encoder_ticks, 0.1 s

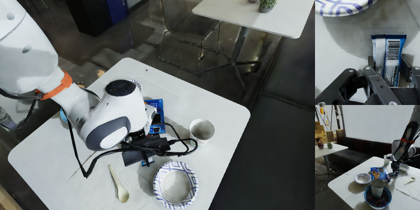R joints -4 38 -11 -132 2 169 -67, 462 -157 15, -5 -9 -99, -79 62 -2, 45. Camera 314 -356 638, 47 37 -80, 54 -84 -6
1998,2476,1926,543,2072,3966,1282,45

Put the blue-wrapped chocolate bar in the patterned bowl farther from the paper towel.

2149,2406,1788,484,2007,3880,1374,4
